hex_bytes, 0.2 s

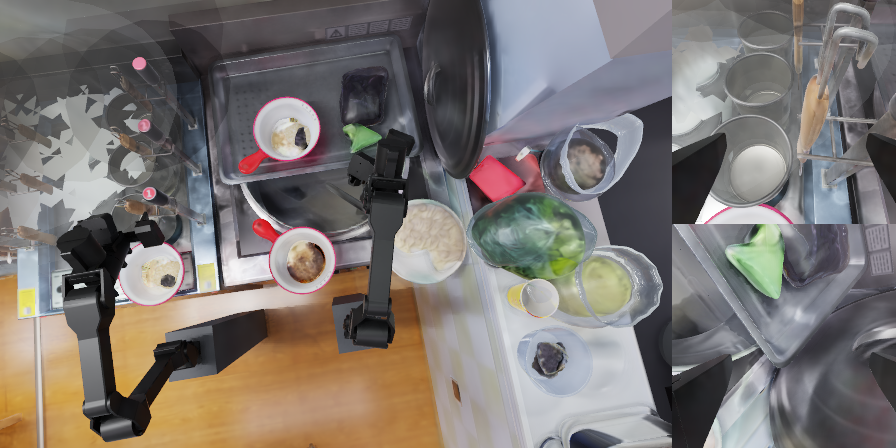R 125 879 303, 14 75 65, 32 -65 69, 86. L -491 865 151, -15 64 75, 98 0 19, 85. Camera 1146, 0 99 16, 100 0 0

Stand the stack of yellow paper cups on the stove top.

70281F60B70C7B0983000800800800800800800019
